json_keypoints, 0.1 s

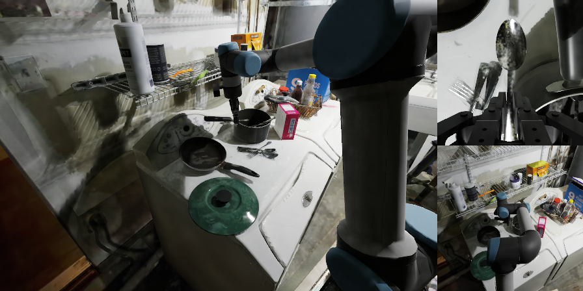R 646 -52 149, -10 -13 -99, 82 -58 0, 8. Camera 84 481 537, 65 -50 -57, -61 -79 1
{"arm": {"points": [657.9, -35.5, 267.3, 634.5, -43.5, 149.1, 657.2, -59.6, 149.0]}}

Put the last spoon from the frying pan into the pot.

{"arm": {"points": [655.9, -133.8, 300.4, 626.9, -148.5, 184.4, 641.1, -162.5, 184.4]}}
